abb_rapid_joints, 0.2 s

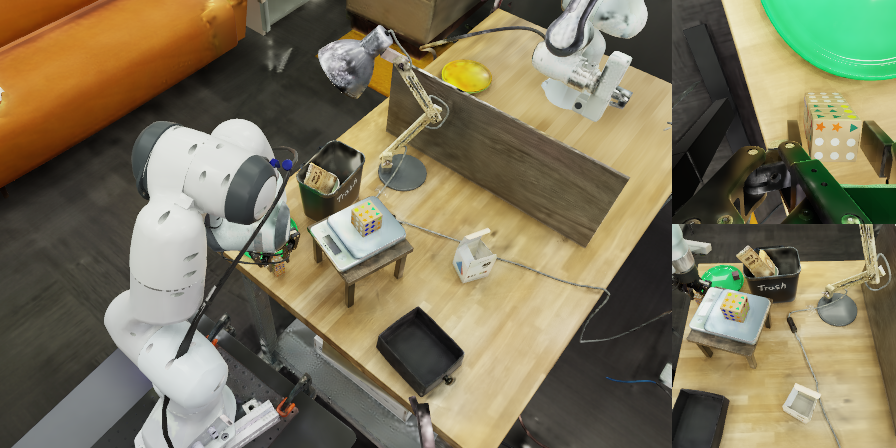R joints -2 19 17 -150 -24 167 143, 396 139 49, -1 0 -100, 95 -30 -1, 47. Camera -133 -480 1295, 47 37 -80, 62 -78 0
MoveAbsJ [-2.5,19.3,17.0,-149.7,-24.3,166.7,143.5], vmax, fine, tool0;
g_MoveTo 46.5;

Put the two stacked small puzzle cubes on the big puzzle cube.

MoveAbsJ [0.0,21.8,14.6,-148.6,-26.3,168.1,145.1], vmax, fine, tool0;
g_MoveTo 53.7;
